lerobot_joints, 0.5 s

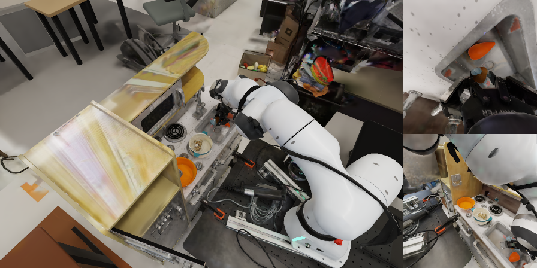R joints -16 81 -27 -67 70 131 -126, 605 -354 -17, 24 25 -94, -78 63 -3, 52. Camera 197 365 1027, 34 -46 -82, -81 -59 0
{"j1.pos": -16.0, "j2.pos": 80.8, "j3.pos": -27.2, "j4.pos": -67.2, "j5.pos": 70.2, "j6.pos": 131.4, "j7.pos": -126.1, "grip.pos": 59}

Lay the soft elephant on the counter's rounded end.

{"j1.pos": -13.9, "j2.pos": 67.9, "j3.pos": -27.6, "j4.pos": -80.8, "j5.pos": 66.6, "j6.pos": 129.1, "j7.pos": -127.8, "grip.pos": 13}
